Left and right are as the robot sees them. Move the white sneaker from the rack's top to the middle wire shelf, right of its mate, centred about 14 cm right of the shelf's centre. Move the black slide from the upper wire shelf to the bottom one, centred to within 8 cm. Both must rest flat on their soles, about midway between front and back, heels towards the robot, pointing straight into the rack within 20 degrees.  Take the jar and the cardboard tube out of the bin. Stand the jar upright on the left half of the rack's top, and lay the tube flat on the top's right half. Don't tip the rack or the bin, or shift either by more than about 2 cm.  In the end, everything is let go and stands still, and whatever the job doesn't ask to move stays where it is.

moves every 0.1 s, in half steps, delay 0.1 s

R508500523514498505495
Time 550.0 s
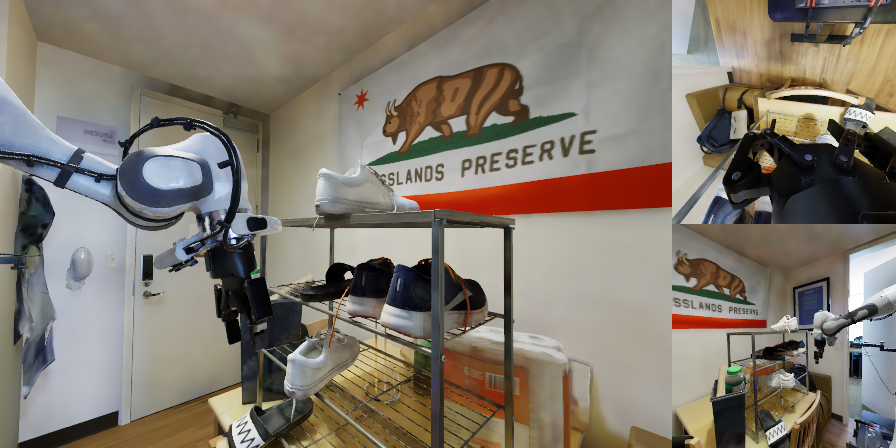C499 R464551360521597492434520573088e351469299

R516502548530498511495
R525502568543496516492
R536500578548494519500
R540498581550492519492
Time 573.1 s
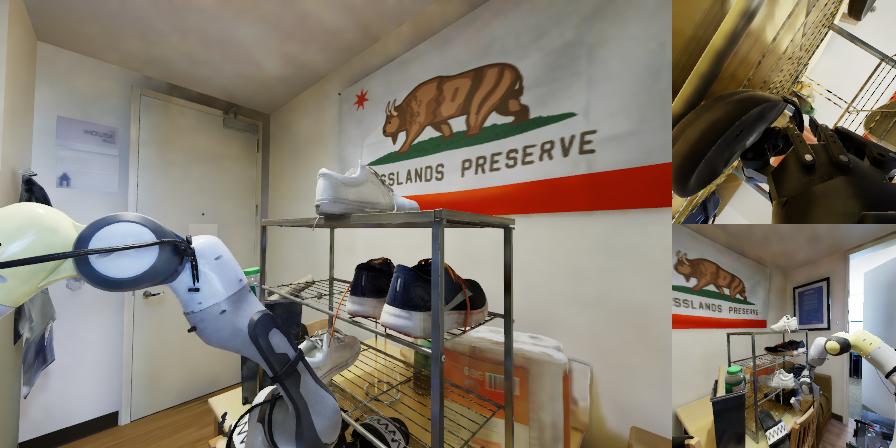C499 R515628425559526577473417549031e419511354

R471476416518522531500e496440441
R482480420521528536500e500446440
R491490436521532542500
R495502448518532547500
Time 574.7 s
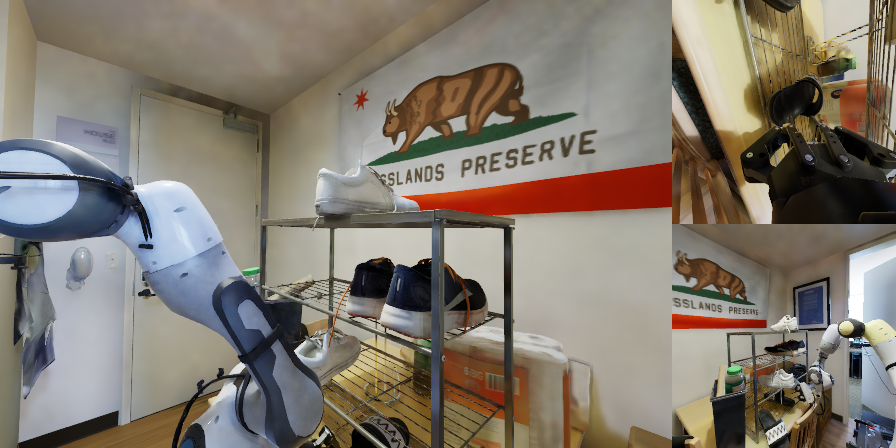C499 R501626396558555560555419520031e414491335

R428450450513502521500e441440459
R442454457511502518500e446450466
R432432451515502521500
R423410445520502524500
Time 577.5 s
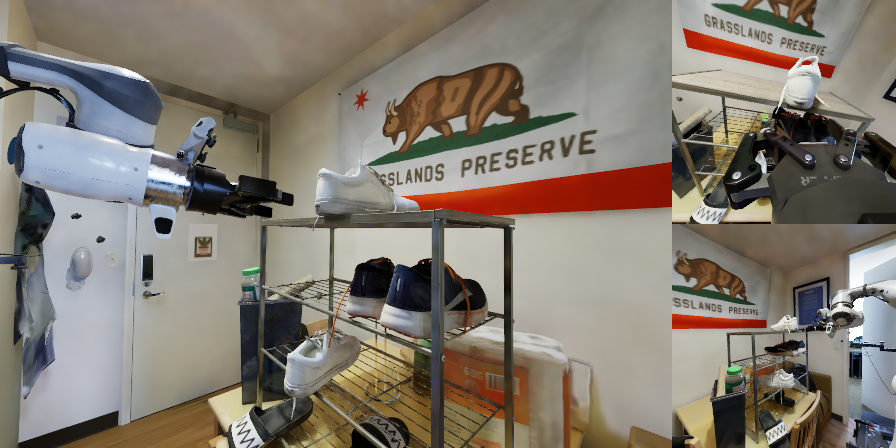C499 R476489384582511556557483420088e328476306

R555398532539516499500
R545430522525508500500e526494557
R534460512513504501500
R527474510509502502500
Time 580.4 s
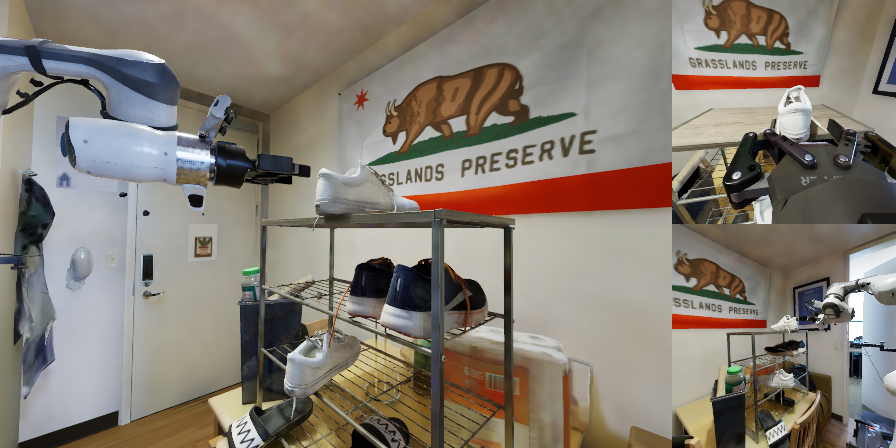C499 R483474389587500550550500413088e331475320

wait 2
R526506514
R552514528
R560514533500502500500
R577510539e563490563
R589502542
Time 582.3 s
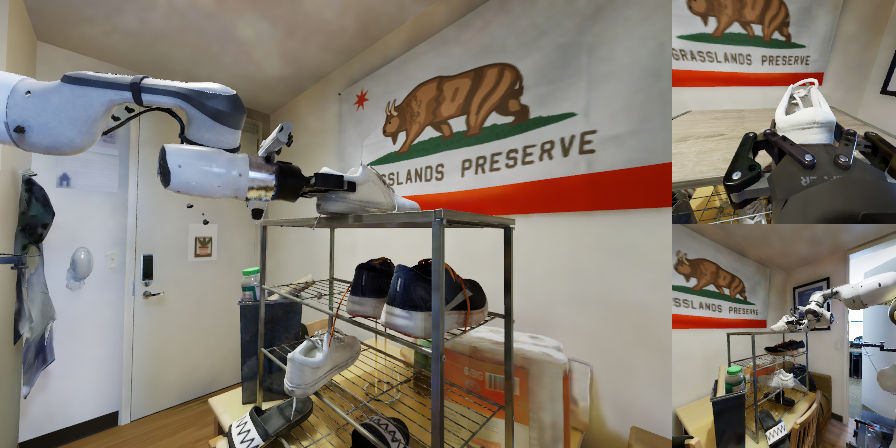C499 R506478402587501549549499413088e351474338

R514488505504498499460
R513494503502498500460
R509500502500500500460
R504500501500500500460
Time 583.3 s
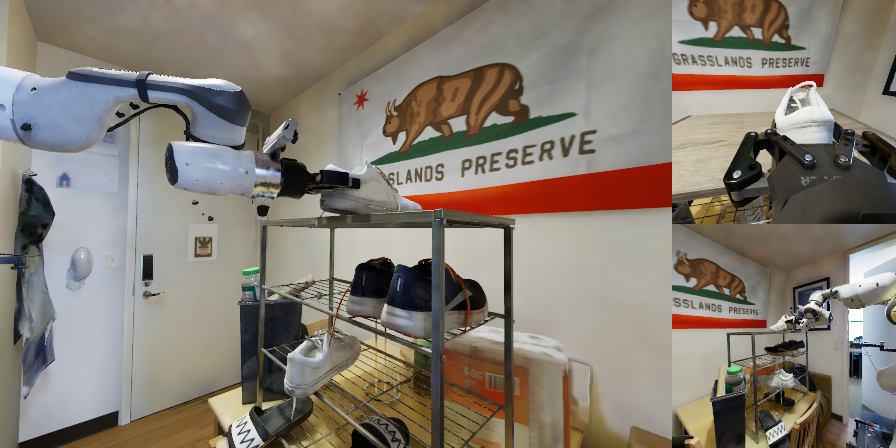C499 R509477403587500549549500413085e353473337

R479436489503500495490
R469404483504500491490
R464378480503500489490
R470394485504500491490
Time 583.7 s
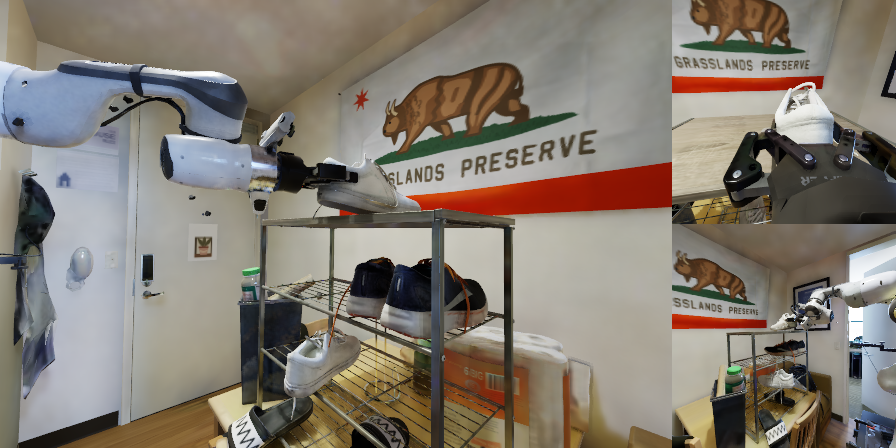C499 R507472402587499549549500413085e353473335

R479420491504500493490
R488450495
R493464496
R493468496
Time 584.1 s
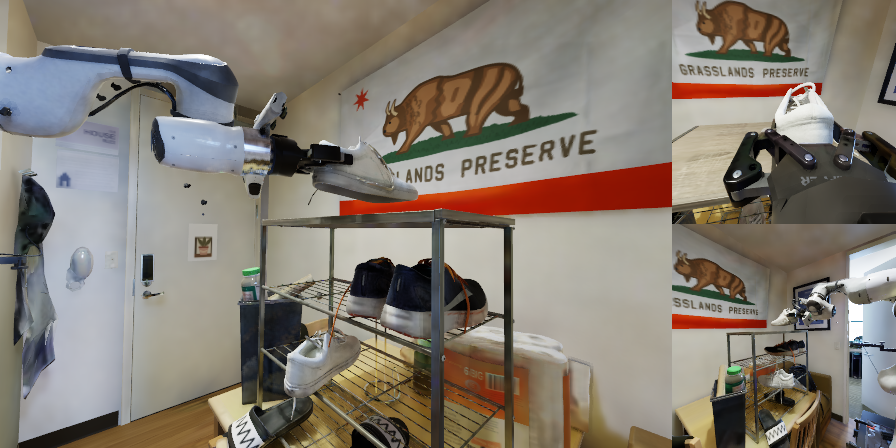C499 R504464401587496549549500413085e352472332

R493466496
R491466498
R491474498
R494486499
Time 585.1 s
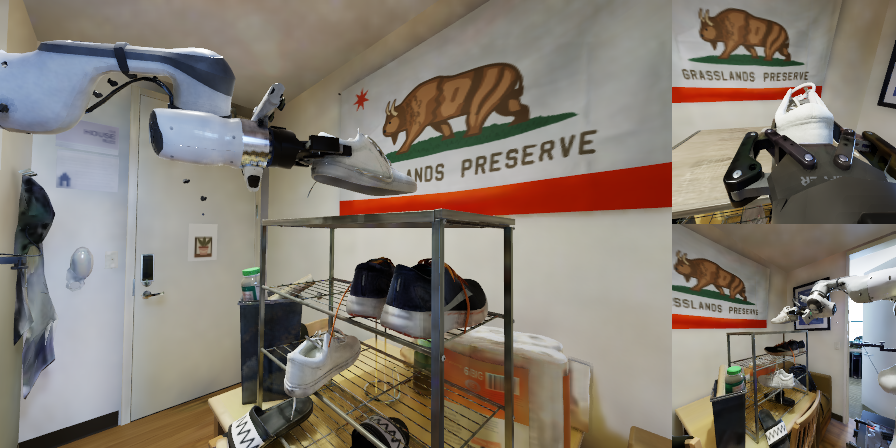C499 R504460400587495549550500413085e351472332

R466516420502496493490
R468516436502496493490
R461520433502494493490
R455522435502494491490
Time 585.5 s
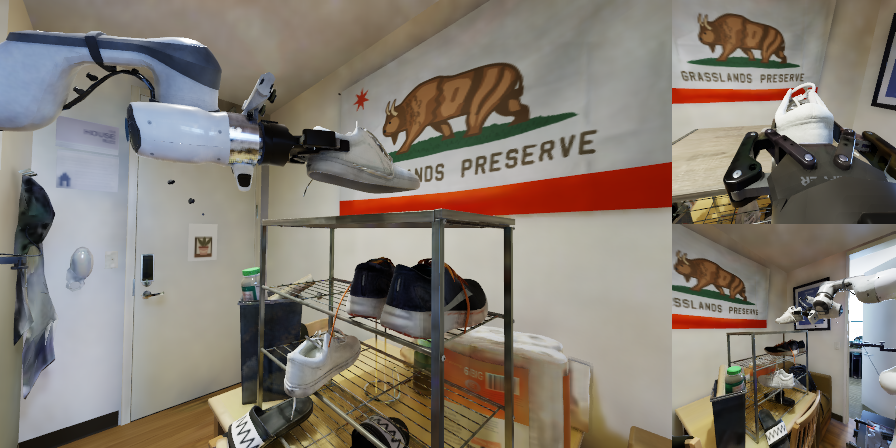C499 R501460390587492549549500413085e344472328

R451522426502492491490
R459520440502494493490
R456520437502492493490
R453520433502492491490
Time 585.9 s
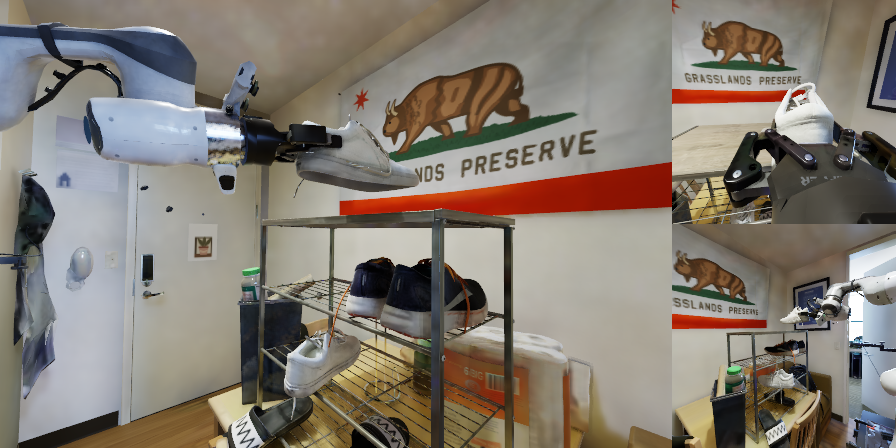C499 R497462379586489550550500413085e336474326

R450522424502492491490
R459520440502492493490
R456522439502492493490
R454522437504492493490
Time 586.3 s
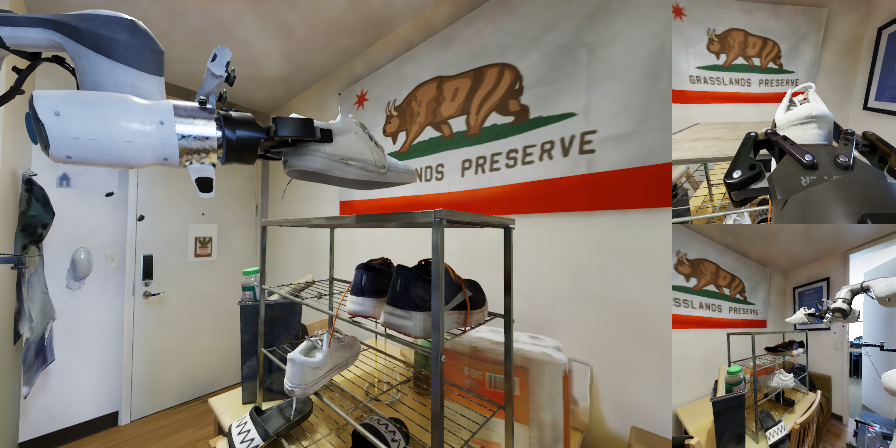C499 R493463368585486551551499414085e328477323

R451522428504492491490
R457518443502492493490
R455518441502492493490
R454518439504492491490
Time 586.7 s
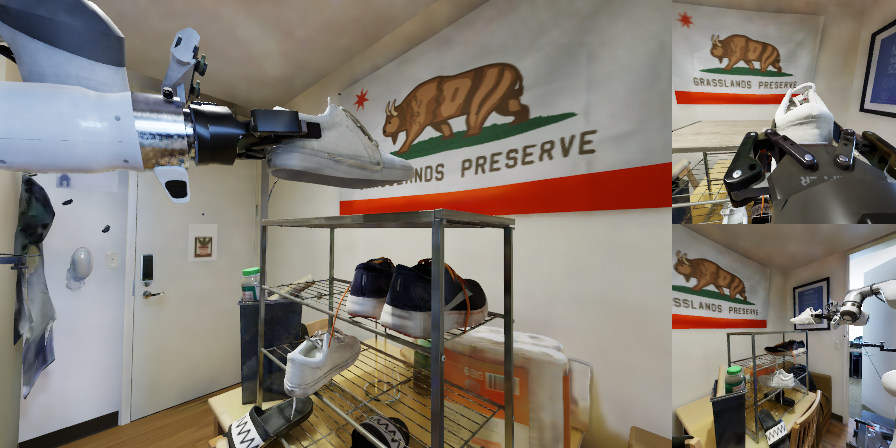C499 R488465357584483552552498415085e322480320

R452520429504490491490
R460518444504492493490e459524469
R457522443504492493490e461524466
R457524443504490493490
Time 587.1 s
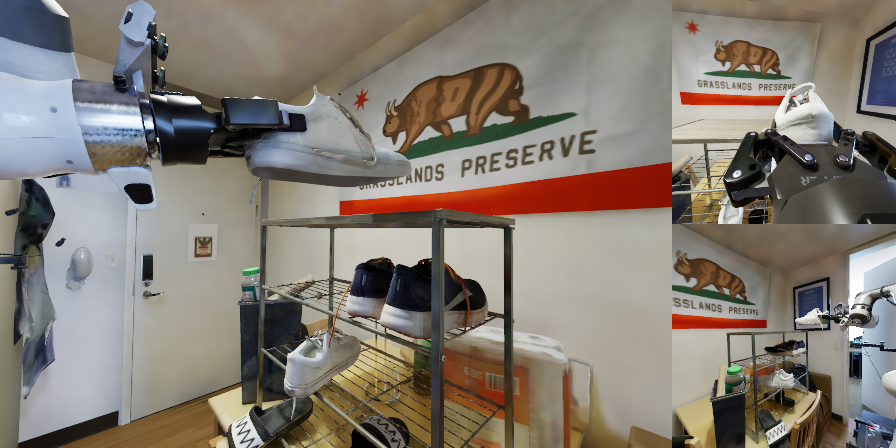C499 R484467346583480553554498416085e316483317

R453526435502490491490
R463522449502492491490
R462528447502492493490
R462534447502490493490
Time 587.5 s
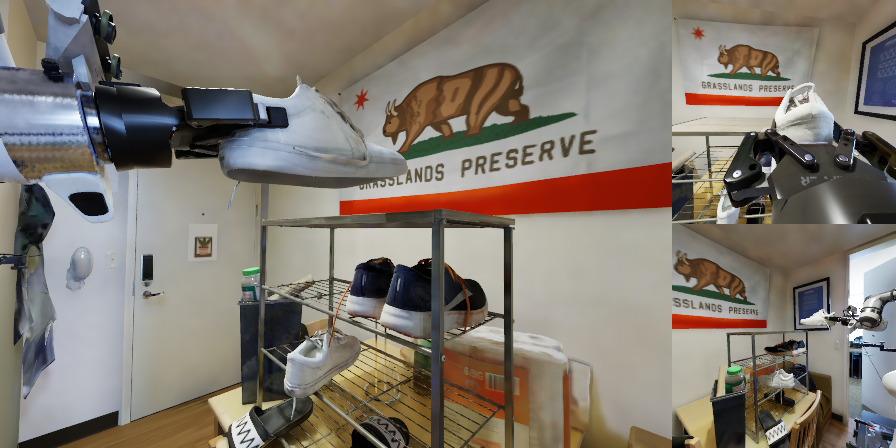C499 R479470335581478554555497417085e312486313

R460542440502488493490
R468532452503490495490
R470540454503490495490
R471546456501490496490
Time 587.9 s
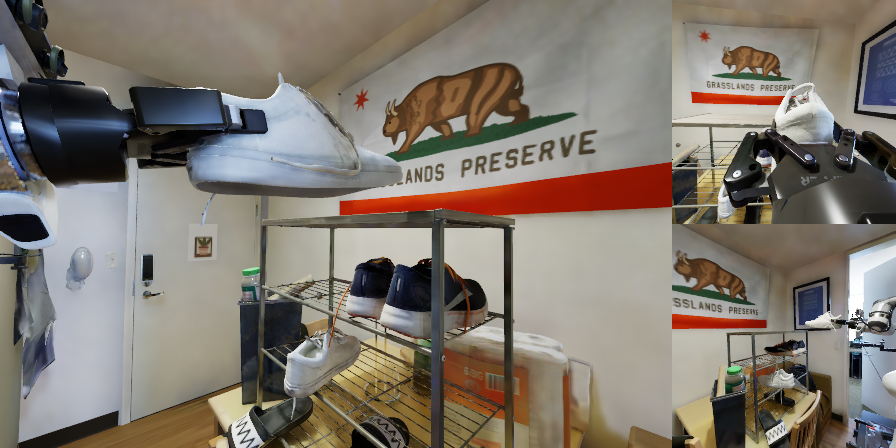C499 R476476325579477557558497418085e310488310

R471554447501488498490
R475544459501490498490e494506483
R480550460501490498490e500502482
R483556463500490498490
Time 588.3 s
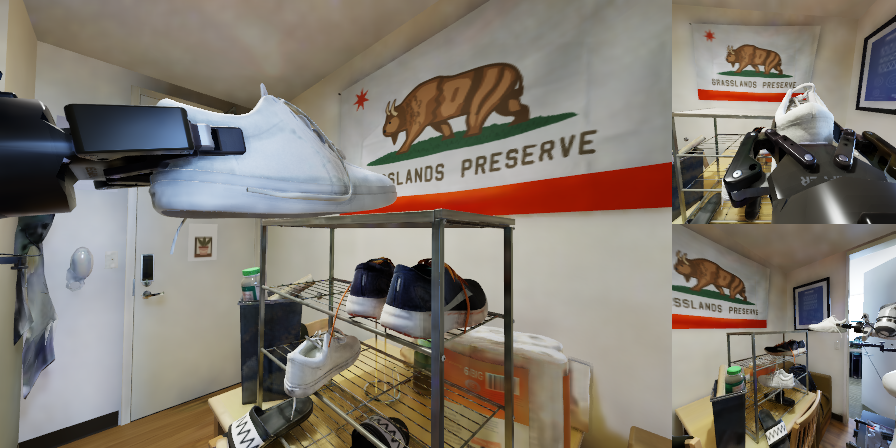C499 R473484317577478560561497421085e309488308

R484566461498488500490
R491554471500490498490
R496560474498490499490
R500568475498490499490
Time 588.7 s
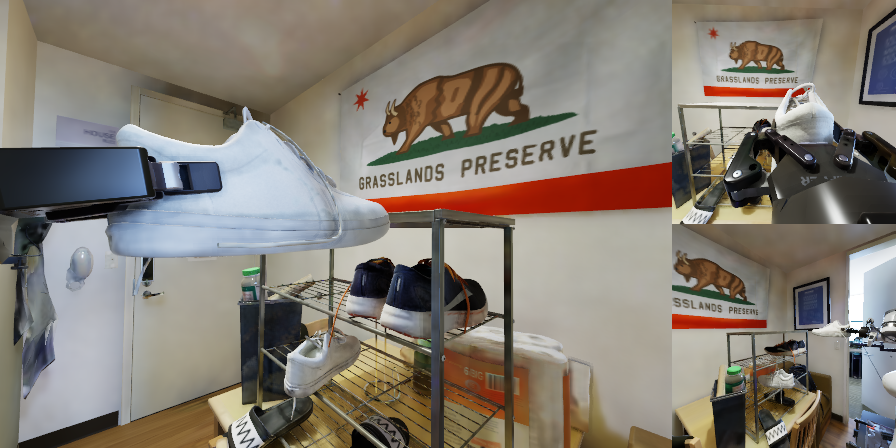C499 R471493311575481563564498423085e309488305

R502580473496488501490
R503564479498490500490
R506568482498492500490
R507572488498492499490
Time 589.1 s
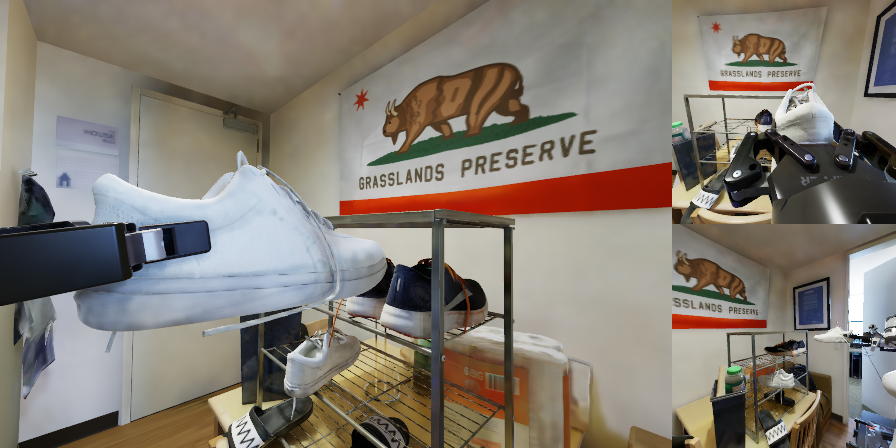C499 R471504306573485566567499426085e314484303

R507582488498490499490
R504564493497492497490
R508568500499492496490
R511572510499492496490
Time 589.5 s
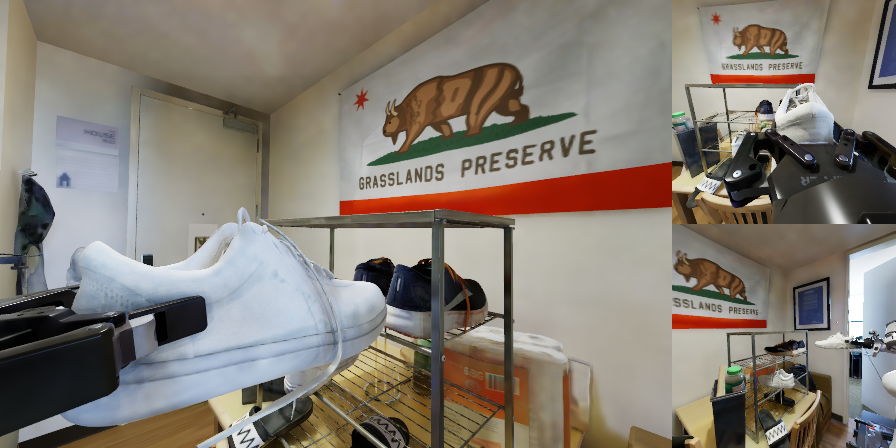C499 R471515303572488568569500427085e321480300

R512580516499490496490
R511564518499492496490
R514566525501492496490
R516568531501494494490
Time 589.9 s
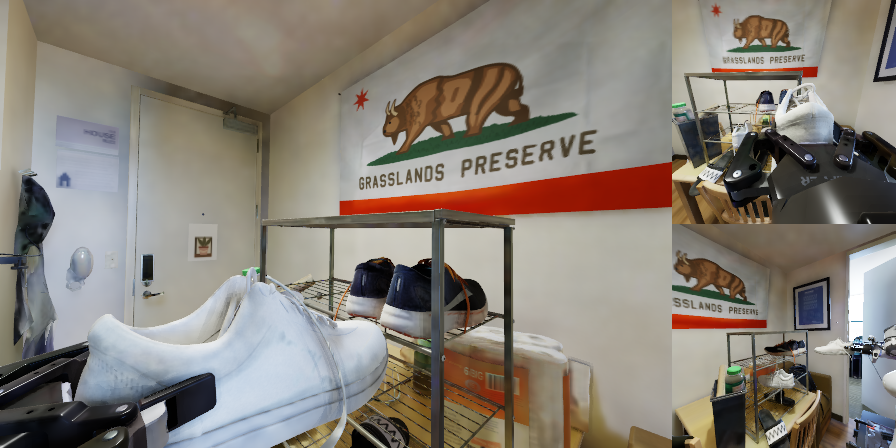C499 R473527304570491570571500429085e329476298

R519574536502494493490e586474471
R518556531504498493490e572480476
R521554536506500492490
R525554541506500490490
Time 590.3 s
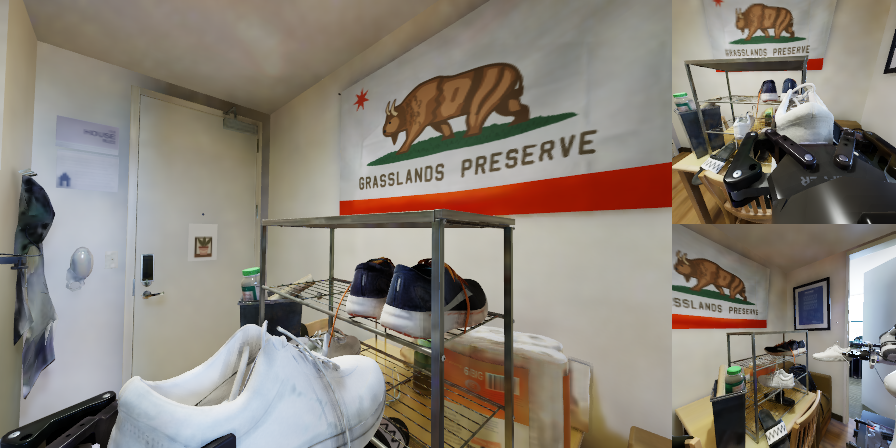C499 R475539307568494573573500432085e339473295

R526560549506500490490
R522548540506502490490
R526550545506502490490
R526550549506504490490
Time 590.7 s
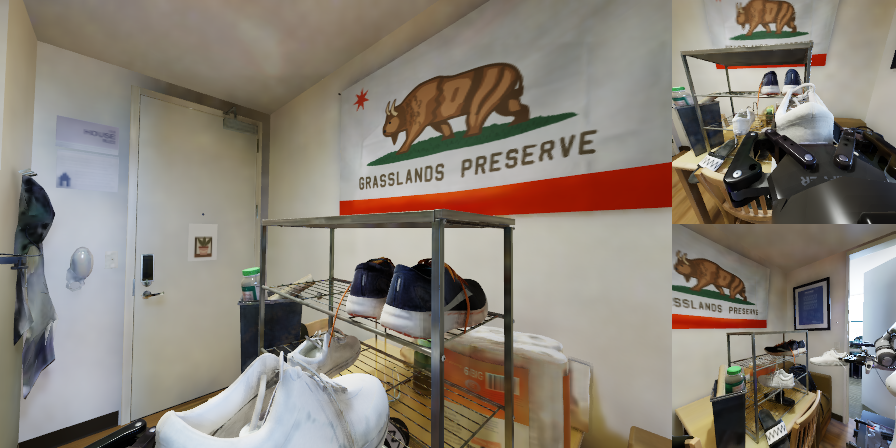C499 R478548313567494574574500432085e350470294

R531554558506504490490
R524542548506504490490
R528540555504504491490
R532536562504504491490
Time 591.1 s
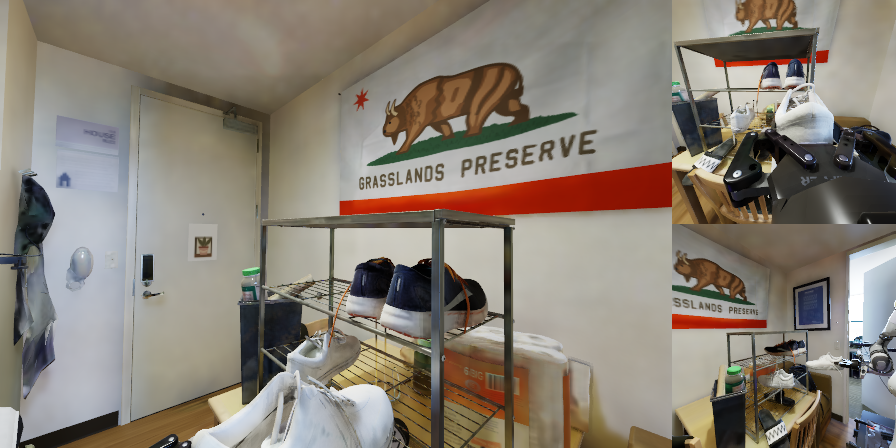C499 R481557321568493573574501432085e363469295

R538534573504504491490
R532524562504502491490
R535520566502502491490
R539514569502504491490
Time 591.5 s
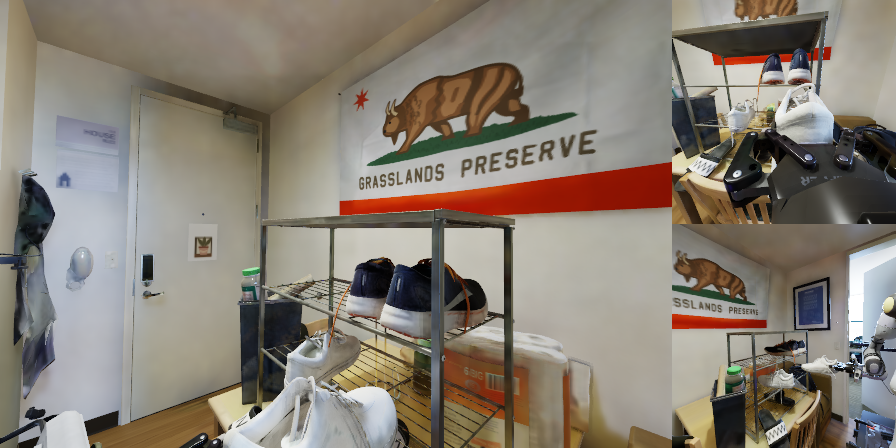C499 R484563330568492573574501432085e373469299

R546512579504506491490
R535506566504504491490
R536506570502504491490
R538506571502506491490
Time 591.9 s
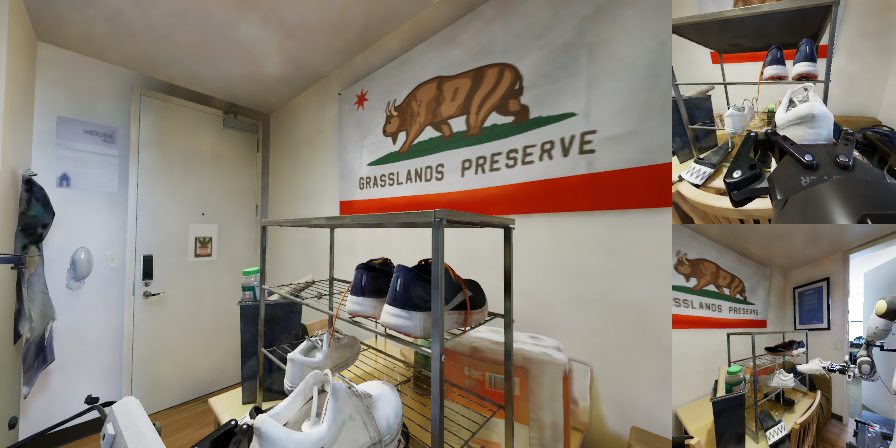C499 R489566340568492573574501432085e380470303

R542504580502506491490
R535502566502506491490
R536506570500504492490
R540508571501506494490
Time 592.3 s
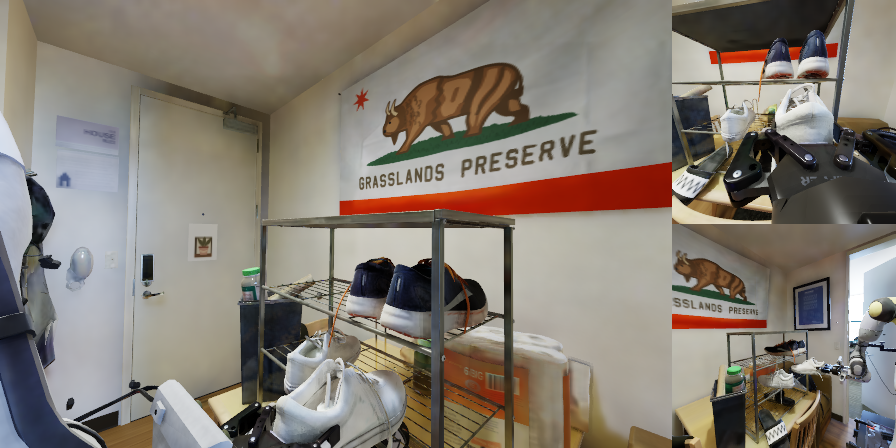C499 R494566351568490573573501432085e385471308

R546510577501508494490
R538508563499506494490
R541512566499506494490
R547512567499508494490
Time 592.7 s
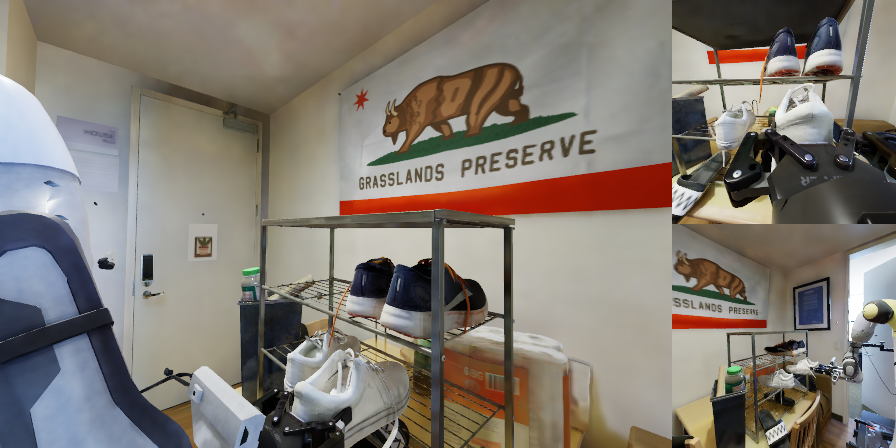C499 R499567362568489573573501432085e390473314

R554512569499510494490
R558514578499510494490
R563516581497510497490
R558516570497508497490
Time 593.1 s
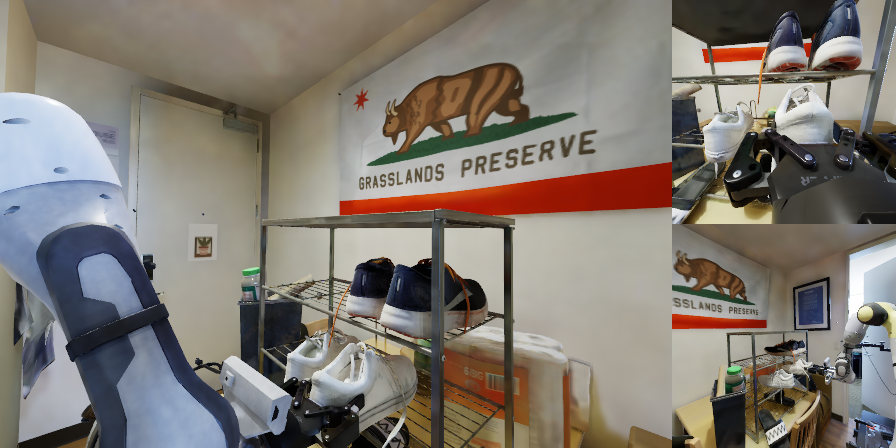C499 R505568372569489571572502430085e394475320

R564516567497510497490
R568516566497510497490
R566516558499510496490
R561520555499510496490
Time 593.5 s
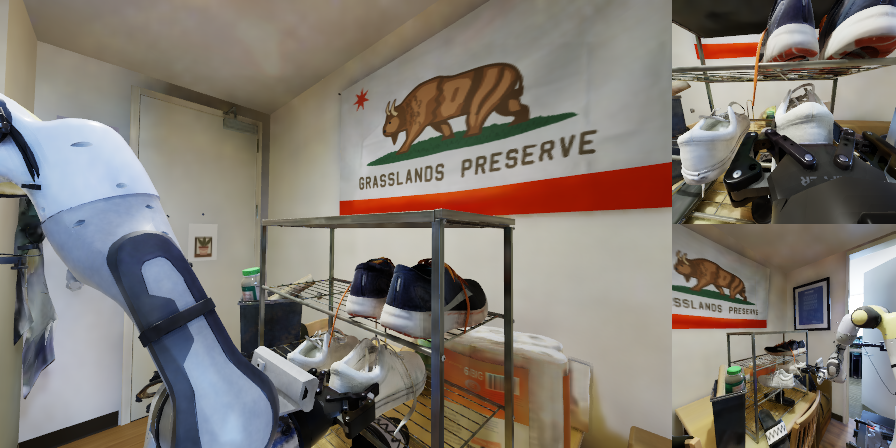C499 R513570382571490570570501429085e399478326

R555522548499510496490
R549524541499510496490
R542522535499510496490e535526516
R530524523499508496490e533524508
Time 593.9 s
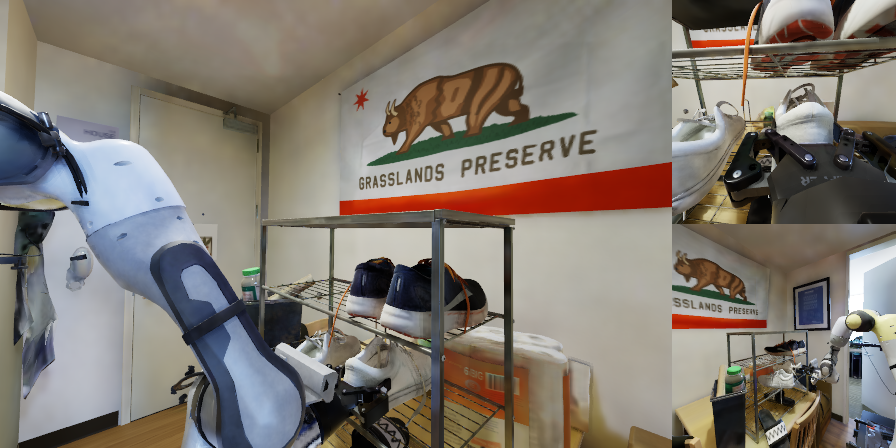C499 R520572390572489569569502428085e404482331

R523526511499508496490
R518524500499508494490
R516524496499508494490
R512520497499508494490
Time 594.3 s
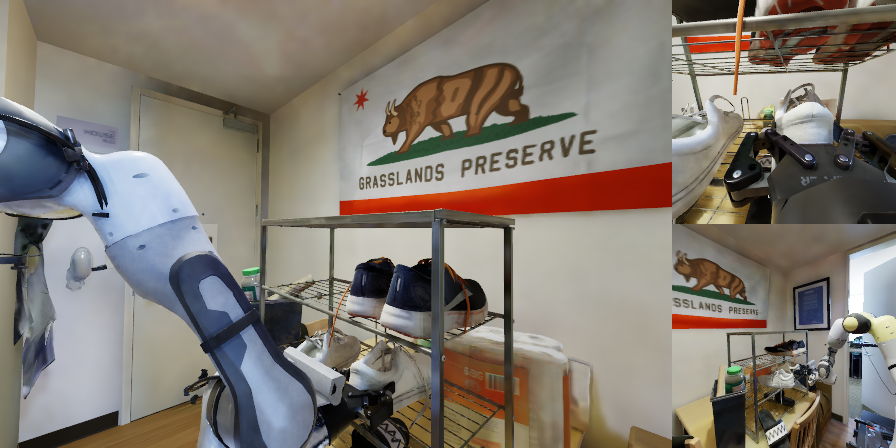C499 R523576392572490569569502428085e407485332

R510518500501508494490
R508518500501508494490e525516492
R508518500501508494490e522514490
R508516498501508496490
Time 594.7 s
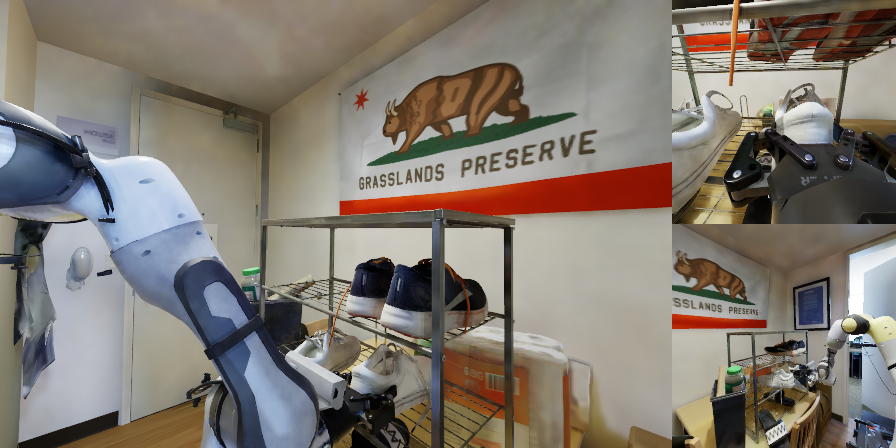C499 R523578393572490569569501428085e409486332

R505516497501506496490
R505514497499506496490
R505514497499506496490
R505514497499506496490
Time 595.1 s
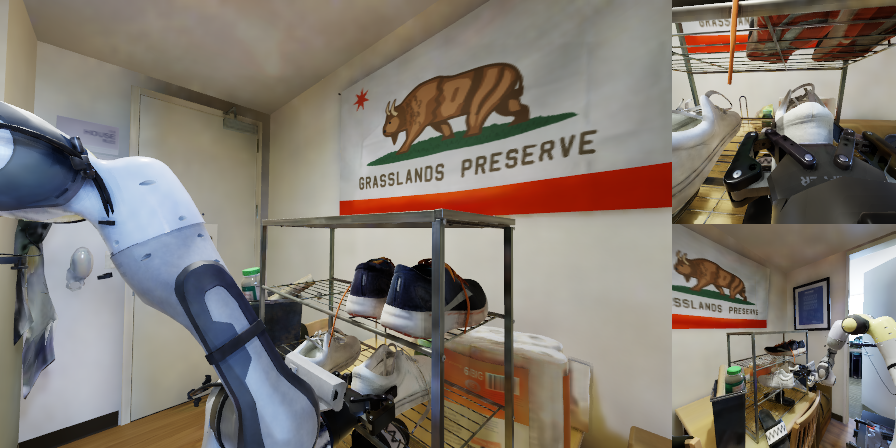C499 R523578393572489568569501427085e410486331

R505514497500506498490
R505512495
R503512495
R503510495
